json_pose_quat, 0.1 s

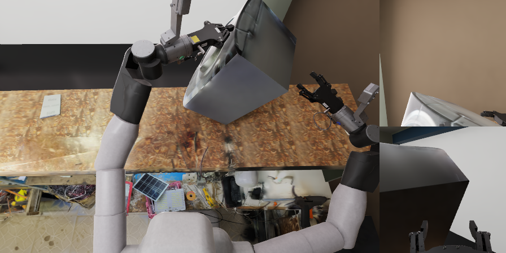R 542 -426 619, 76 63 14, 64 -77 0, 70. L 606 -134 784, 45 -89 0, -89 -45 0, 0. Camera 79 -3 1207, 44 -2 -90, -2 -100 1
{"right": {"position": [0.542, -0.426, 0.619], "rotation": [0.255, -0.619, -0.223, -0.709], "gripper": 0.070}, "left": {"position": [0.606, -0.134, 0.784], "rotation": [0.369, 0.601, -0.370, 0.604], "gripper": 0.000}}

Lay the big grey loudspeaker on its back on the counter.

{"left": {"position": [0.592, -0.170, 0.785], "rotation": [0.363, 0.613, -0.382, 0.589]}}
